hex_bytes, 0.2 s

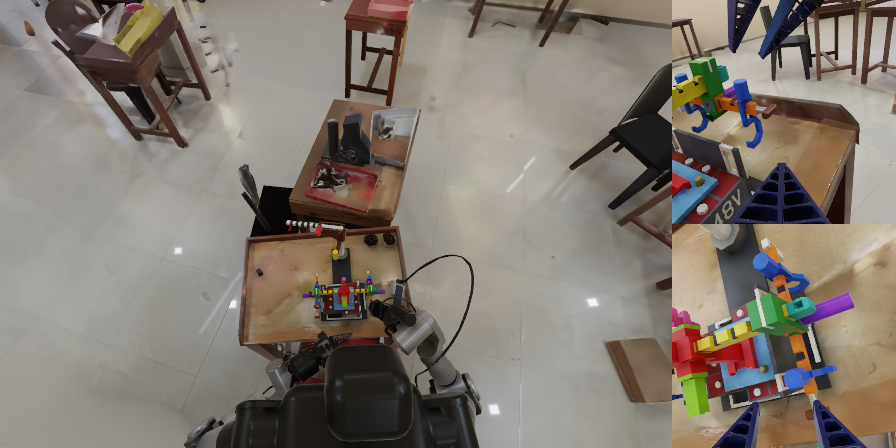R 125 1149 314, -27 80 54, 89 42 -18, 36. L 30 1201 221, 84 9 54, 53 10 -84, 0. Camera 1338, -2 87 50, 100 2 0

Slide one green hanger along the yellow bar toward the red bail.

8387F781588073E981A6E800800800800800800FFF
